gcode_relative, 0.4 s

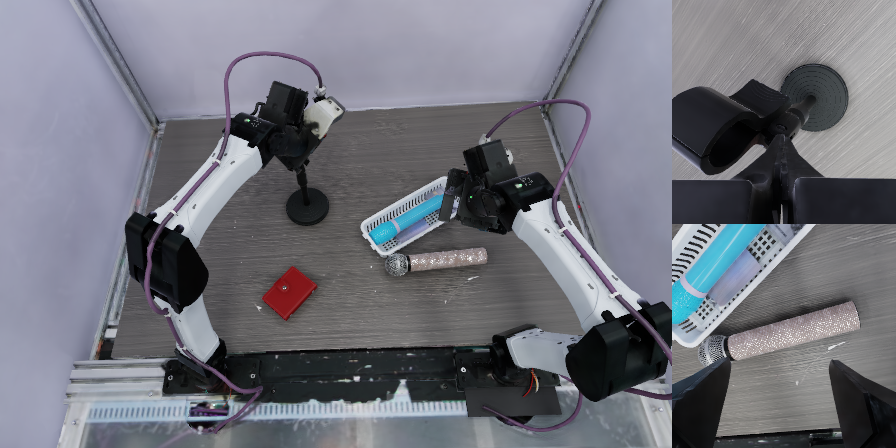R 264 -229 172, 53 1 -85, -21 -97 -14, 73. L 410 105 214, 58 -27 -77, -68 -68 -27, 0. Camera -196 -2 953, 51 4 -86, -1 -100 -5

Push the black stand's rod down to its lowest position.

T2 G91 G1 X-12.3 Y7.5 Z43.6 A-4.7 B-4.9 C4.2 S15.0
